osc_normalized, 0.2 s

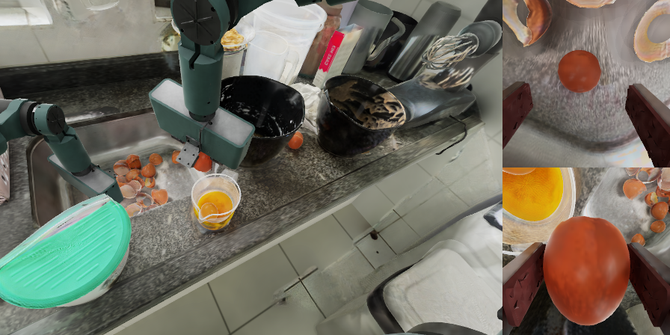R 589 -121 130, 19 -9 -98, 77 64 9, 46. L 698 103 -98, 1 -1 -100, -81 -58 0, 56. Base. Head -26 54. Camera 301 -23 493, 51 -38 -77, -41 -90 18

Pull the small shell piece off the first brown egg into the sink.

[0.249, 0.109, -0.107, -0.083, -0.168, 0.097, -0.01, -0.004, -0.001, 0.249, -0.059, -0.014, 0.002, -0.30, 0.000, 0.000, -0.001, 0.000, 0.000]
